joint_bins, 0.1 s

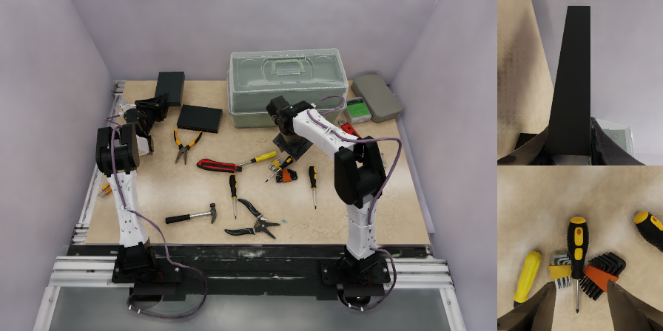R joints 31 118 96 -61 22 74, 374 -134 85, 26 -27 -93, -72 -69 0, 49. L joints 11 147 81 64 21 -91, 623 327 69, 98 -17 -6, 6 2 100, 28. Camera -159 14 975, 48 -1 -88, 0 -100 1

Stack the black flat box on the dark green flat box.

128 128 128 128 128 128 138 127 124 117 132 131 129 0
